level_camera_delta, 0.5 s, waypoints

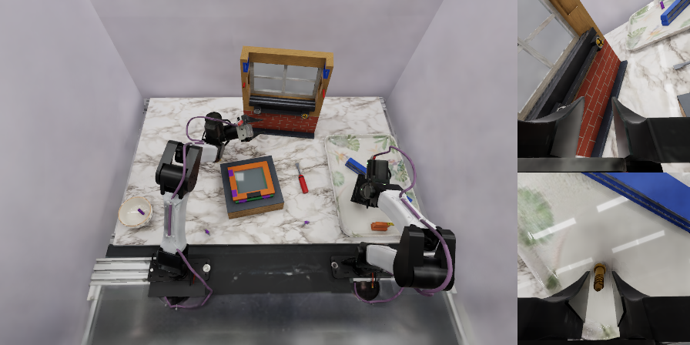R 379 920 411, 15 87 46, 96 -1 -30, 30. L 12 811 668, 97 -2 26, 23 56 -80, 40. Camera 949, 0 87 50, 100 0 0

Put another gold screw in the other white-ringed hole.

R500499503502499500501 L500500500500500500501
